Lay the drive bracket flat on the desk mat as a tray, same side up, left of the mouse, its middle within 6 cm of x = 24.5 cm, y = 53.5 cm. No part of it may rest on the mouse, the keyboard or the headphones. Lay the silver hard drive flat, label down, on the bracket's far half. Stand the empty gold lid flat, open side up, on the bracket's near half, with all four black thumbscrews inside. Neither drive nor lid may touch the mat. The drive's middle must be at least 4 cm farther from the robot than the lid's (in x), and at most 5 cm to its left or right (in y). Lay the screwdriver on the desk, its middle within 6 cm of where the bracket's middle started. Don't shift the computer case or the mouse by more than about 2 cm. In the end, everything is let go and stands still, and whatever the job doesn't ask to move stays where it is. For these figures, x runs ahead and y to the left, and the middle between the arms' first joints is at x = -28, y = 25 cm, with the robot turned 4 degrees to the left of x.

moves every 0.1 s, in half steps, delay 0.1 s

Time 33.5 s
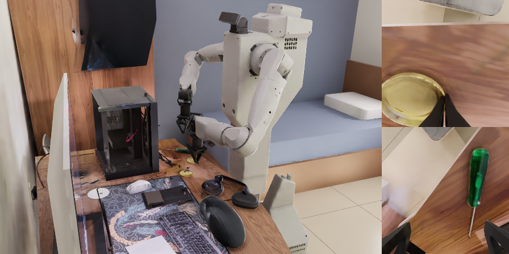C520 R488689766501600501465501406079e503608870 L505717714499600500552501415002e556649619

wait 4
L503490499
L502480501
L499456497
L491430497
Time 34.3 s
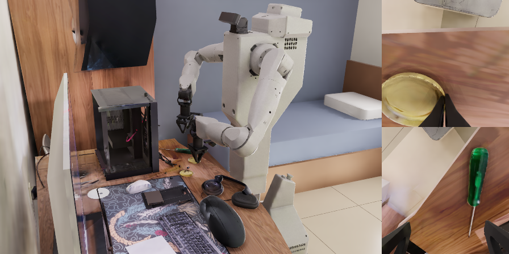C520 R488688766501600500466500406079e503608870 L508715715501600500551499414002e556648618

L480424473
L468428448
L465452406
L464468380e527428422
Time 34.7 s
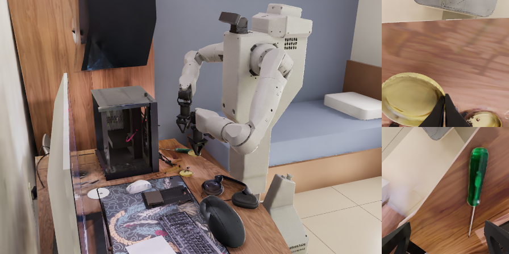C520 R488688766501600500466500406079e503608870 L505703707501600501550500414002e558642611

L459478363e537422418
L454476355496496505498
L453480357497496503498
L460488359
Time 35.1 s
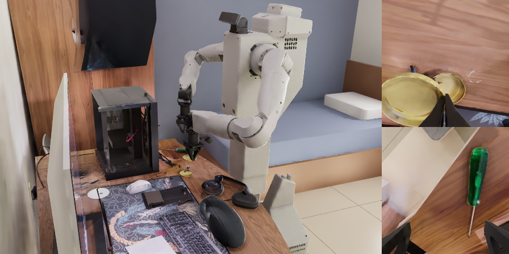C520 R488688766501600500466500406079e503608870 L498700681501600500551500414002e565630598

L460494359500496500498
L459496359501496498498
L455494355
L456494360498496499498
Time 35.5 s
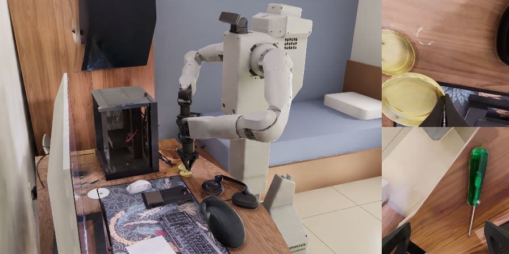C520 R488688766501600500466500406079e503608870 L493701655504600501551499414002e574621591

L459494363501496498498e527480484
L457496363501498498498e521486489
L463504375
L475518388500496496498
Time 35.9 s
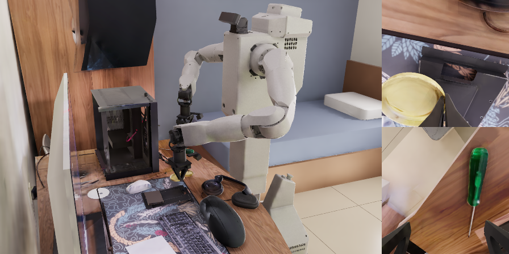C520 R488688766501600500466500406079e503608870 L485702629506600501551498414002e578618588

L477526423
L479536452
L485536488
L492536505
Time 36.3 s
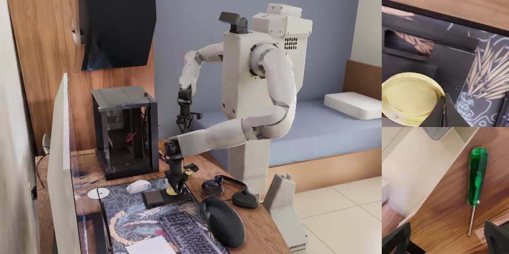C520 R488688766501600500466500406079e503608870 L483709616507600501553497415002e578618588

L495522509
L491508501
L490500498
L492498499
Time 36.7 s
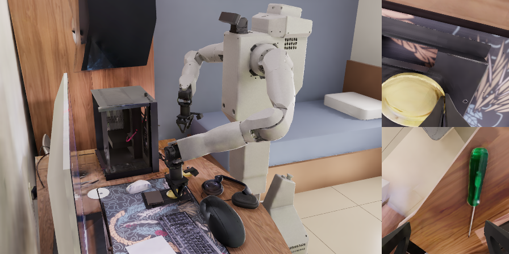C520 R488688766501600500466500406079e503608870 L483712617508600502552497415002e577620590

L494498500
L494498500
L494498500
L494498500
L494498500
L496498500
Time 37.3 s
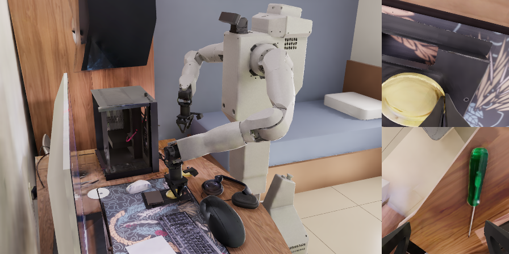C520 R488688766501600500466500406079e503608870 L482712617507600501552497415002e577620590

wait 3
L498498499500500500514
L498498499500500500512
L500498500500500500509
hold
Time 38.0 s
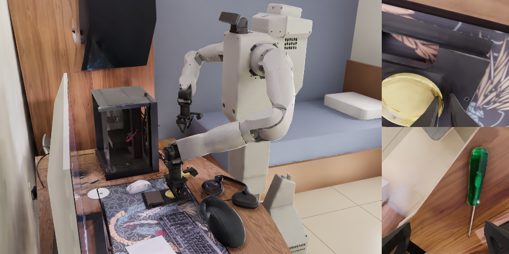C520 R488688766501600500466500406079e503608870 L482713617507600501552497415013e576620590

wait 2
L500488500
L500478500
L497460514502504501500
L492446523499508502500
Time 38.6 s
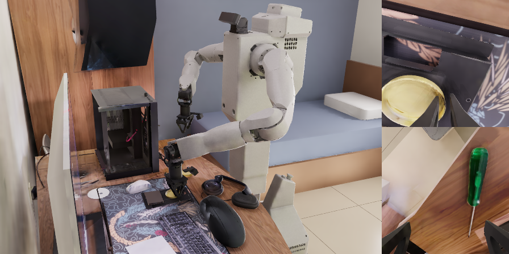C520 R488688766501600500466500406079e503608870 L483710619508600502552498414013e576619589

L482450553498516506506
L476460583499522508506
L473476612502528507507
L470486632502532507505
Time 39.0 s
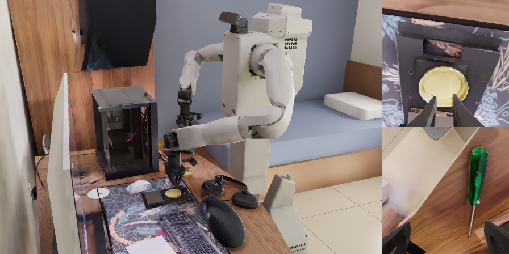C520 R488688766501600500466500406079e503608870 L479702632504600500541499409019e572619591

L470494638500532506505
L470496638500528506500
L471504624500520504500
L473512612501514503500
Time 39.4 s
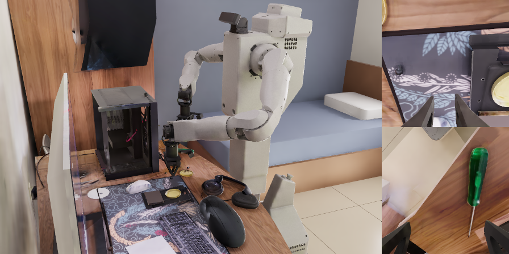C520 R488688766501600500466500406079e503608870 L474702658500600500523500403023e561625597

L482524578499506502500e451518535
L488534551e464514527
L493528519
L492518499
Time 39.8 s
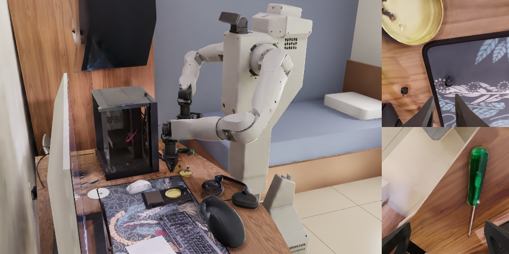C520 R488688766501600500466500406079e503608870 L472708670500600500519500402023e554629603

L495508496
L497504497
L501500498
hold
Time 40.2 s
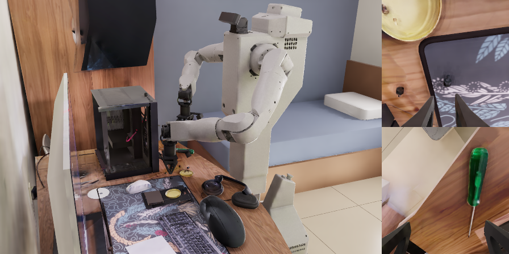C520 R488688766501600500466500406079e503608870 L471708669500600499520499402023e554629603

L503512499
L506524500
L509534499
L510538502
L508532503
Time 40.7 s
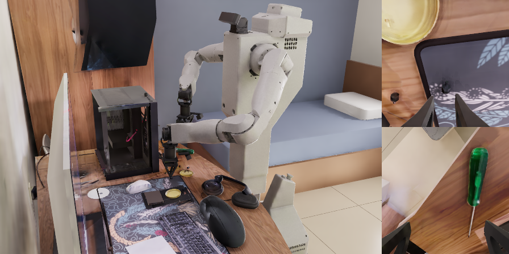C520 R488688766501600500466500406079e503608870 L472714669499600499520499402023e554631604

L503522503
L497508501500500500477e492494499
L498502499500500500477e492492497
L500502496500500500490
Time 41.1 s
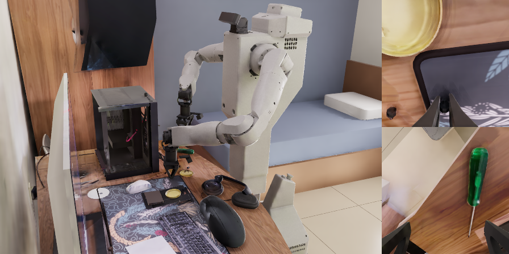C520 R488688766501600500466500406079e503608870 L472716669499600499520499402009e554632605

L501502498500500500492
L501500498500500500492
L500500500500500500492
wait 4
L500488500
L500478500
L501452498
L499430491
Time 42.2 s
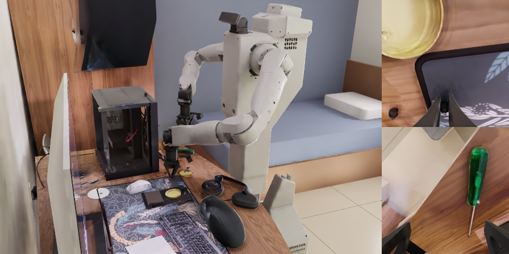C520 R488688766501600500466500406079e503608870 L474714670501600500519500402009e554629603

L494424466
L494432440
L504460403498492499492
L509482378498484499492
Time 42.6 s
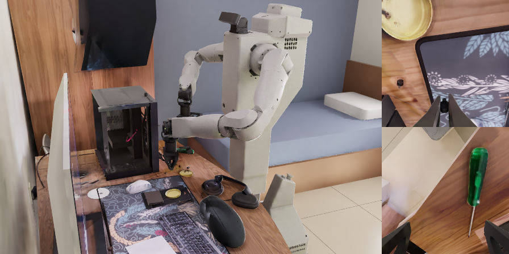C520 R488688766501600500466500406079e503608870 L473701662499600501520501402009e558623597

L511498361498474499492
L515506356496468499492
L515514367498466499492
L514516377498466499492
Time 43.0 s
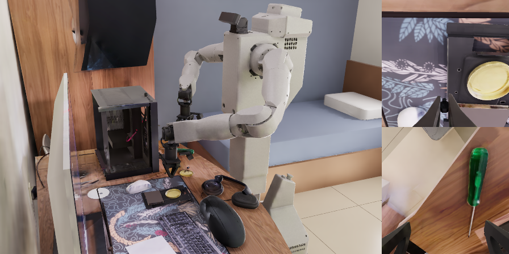C520 R488688766501600500466500406079e503608870 L474701635499600500539500408009e568618591

L511528406499472497492
L509538435499480497492
L506542472500492500492
L504542495
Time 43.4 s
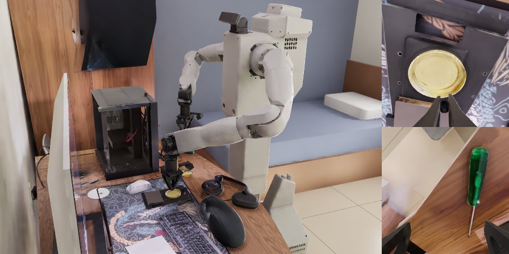C520 R488688766501600500466500406079e503608870 L476707620500600499552500415009e573617589

L501530503
L500520504
L499508502
hold
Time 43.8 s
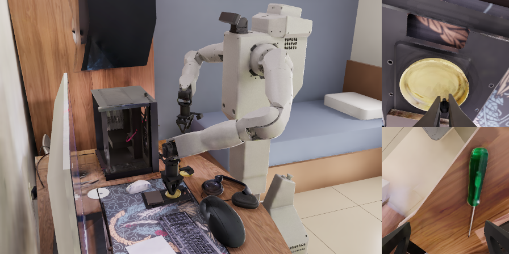C520 R488688766501600500466500406079e503608870 L476711621499600500552500415009e573619590

hold
hold
L500500500500500500514
L500500500500498500506
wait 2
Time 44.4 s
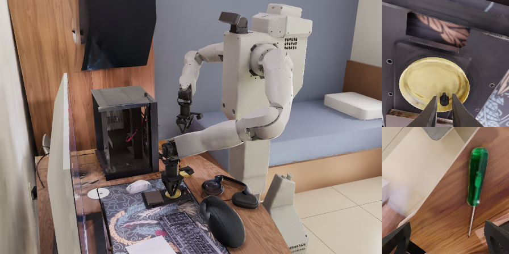C520 R488688766501600500466500406079e503608870 L476711621499600499552500415015e573619590

hold
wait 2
L502490501
L500480500
L497464514499506502500
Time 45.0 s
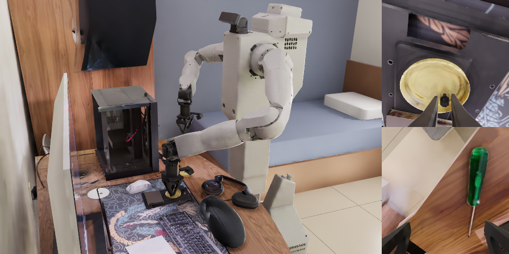C520 R488688766501600500466500406079e503608870 L476711622500600500553500415015e573619590

L494450528499510504500
L484452560496520511500
L478464588496528516500
L480480612496536518506
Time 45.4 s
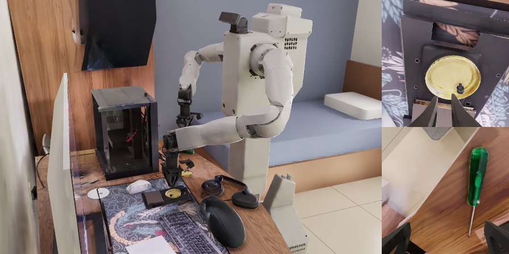C520 R488688766501600500466500406079e503608870 L474702630493600496542500409015e571618590

L478490633497538518506
L481494638496540518507
L481494638496540518500
L480496635497534514500
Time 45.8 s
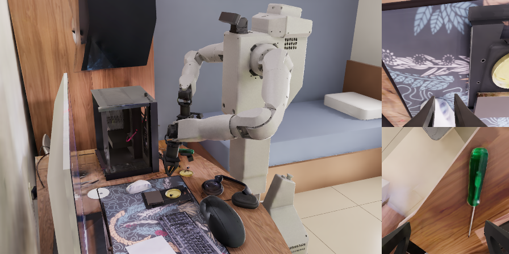C520 R488688766501600500466500406079e503608870 L469701655480598496517499401022e564622595

L480498635500526513500
L480508623499516508500
L486518608499510504500
L491528576
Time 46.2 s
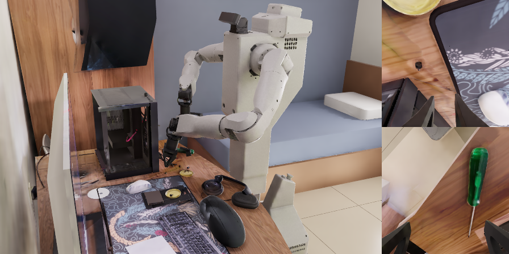C520 R488688766501600500466500406079e503608870 L465702679474597499504500400022e555629602

L494536545
L497532514
L498524499
L499510497
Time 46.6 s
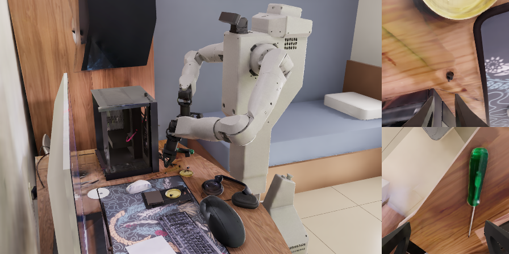C520 R488688766501600500466500406079e503608870 L465708685474597499503499400022e551633607

hold
hold
hold
L499512497
L499522497
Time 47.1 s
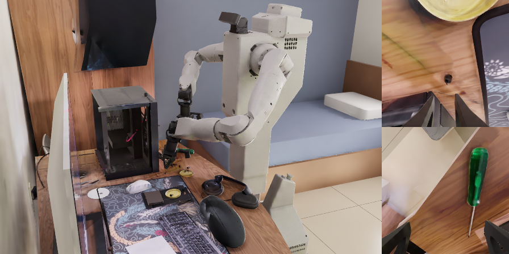C520 R488688766501600500466500406079e503608870 L464709685473596499503499400022e551633608

L501534496
L504540500
L504530501
L501520503e510518508
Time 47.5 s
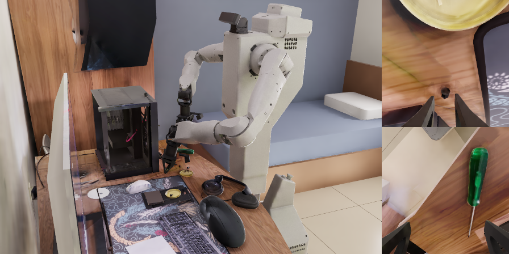C520 R488688766501600500466500406079e503608870 L465716684474597498503499400022e552635609

L499508502502500501477e509514505
L501504503502500501477
L504502501500500500491
L502500501500500500491
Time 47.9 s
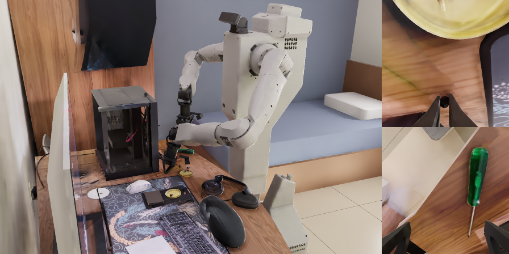C520 R488688766501600500466500406079e503608870 L464717684473596499503500400010e552636609

L500500500500500500491
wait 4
L500490500
L500478500
L503454499
L498432495
L496424471
L497430450
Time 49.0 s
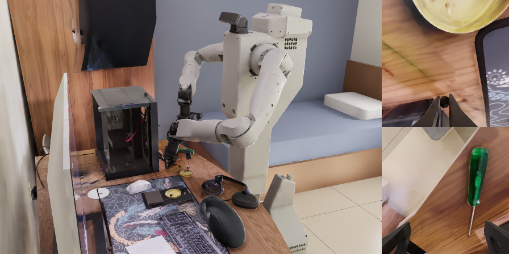C520 R488688766501600500466500406079e503608870 L465706684474597500503501400010e554633606

L510456410499494497491
L515476384500488496491
L518492366502474490491
L521500363503464486491
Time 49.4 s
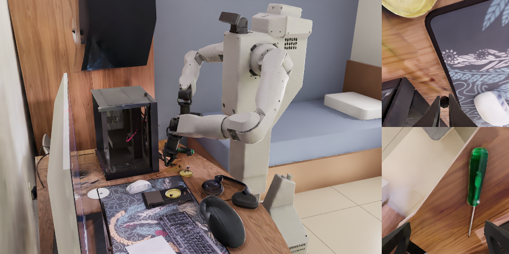C520 R488688766501600500466500406079e503608870 L468700666477597499511502401010e561626598

L520504365504454482491
L519504362504448478491
L519510373506450479491
L517514378504454482491
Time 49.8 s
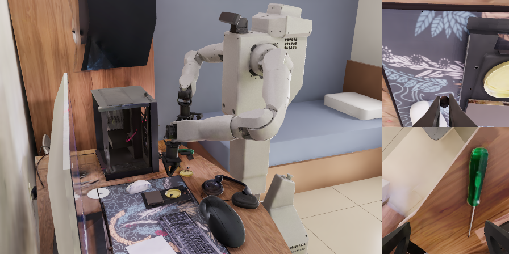C520 R488688766501600500466500406079e503608870 L473702641492600499543502410010e569621592

L513526409503466486491
L507534434502476490491
L505540470500488496491e505522510
L503542497e501526513
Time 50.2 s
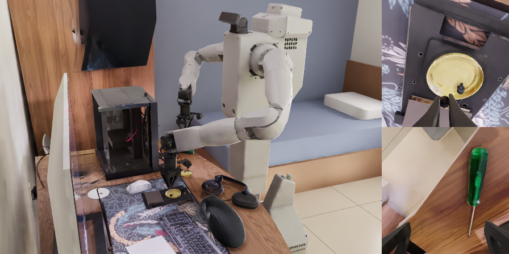C520 R488688766501600500466500406079e503608870 L474707625500600499560499420010e572621591

L505534510
L503520510
L498504499
L495498496
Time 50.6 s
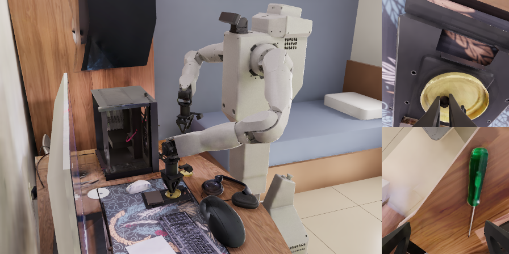C520 R488688766501600500466500406079e503608870 L476712627501600499559499419010e572624592

L494498498
L494498498
L496498499
hold
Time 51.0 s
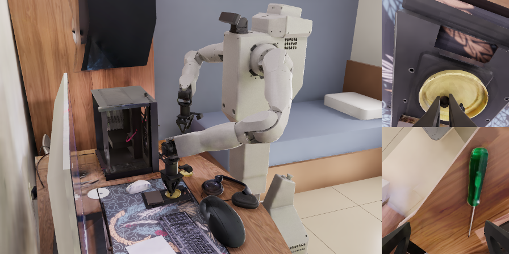C520 R488688766501600500466500406079e503608870 L475712626500600499559499419010e572624592

hold
hold
L498500499500500500514
L497500501500500500506
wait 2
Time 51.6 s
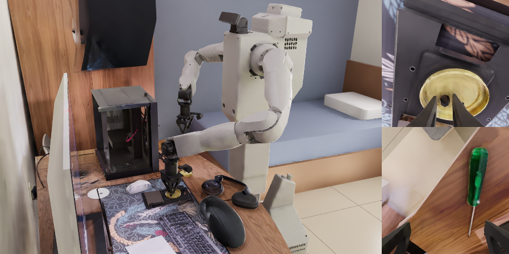C520 R488688766501600500466500406079e503608870 L475712626500600499559499419016e572624592

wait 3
L501488498
L502478501
L503462514
L509454529500498500500
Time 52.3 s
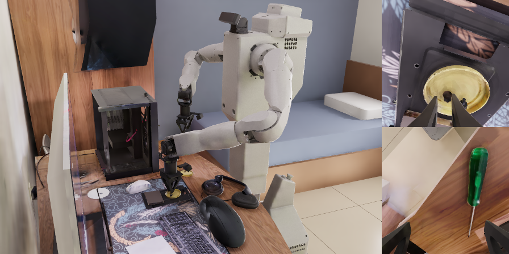C520 R488688766501600500466500406079e503608870 L475709628500600499559499419016e572623592

L518460560502496501500
L526472586
L534486611501496498505
L537496625501496498505
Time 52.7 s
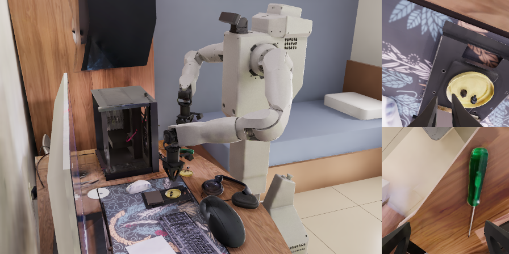C520 R488688766501600500466500406079e503608870 L478701640499600498563499423017e571623593

L538500638503498499505
L538502638503498497500e480550537
L537500631e477552540
L538502634503498499500
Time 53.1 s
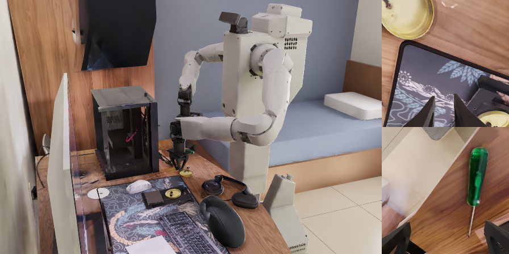C520 R488688766501600500466500406079e503608870 L484701666499600499566499425020e567630598

L540504634
L536504633502500501500
L533514619
L534522604
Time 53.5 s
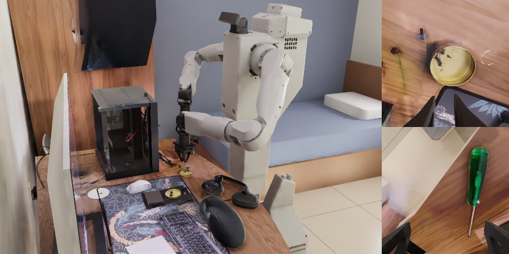C520 R488688766501600500466500406079e503608870 L490701690498600499567500426020e560639607

L524532569e472516530
L514536542e479506518
L502528511
L492518497
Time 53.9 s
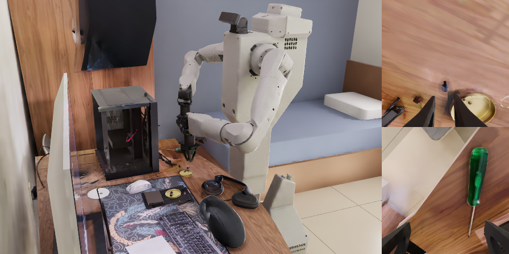C520 R488688766501600500466500406079e503608870 L494708700500600500566500425020e556643612

L498510499
L503506499
hold
hold
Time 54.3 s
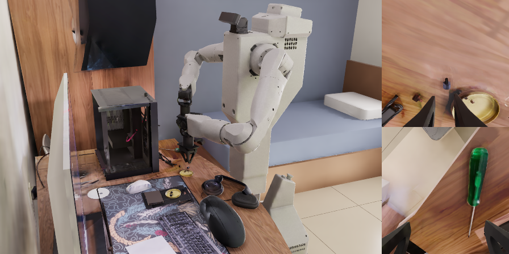C520 R488688766501600500466500406079e503608870 L493709700499600499566500425020e556643613

hold
L503512499
L503524499
L503536497
L504542500
L504532501
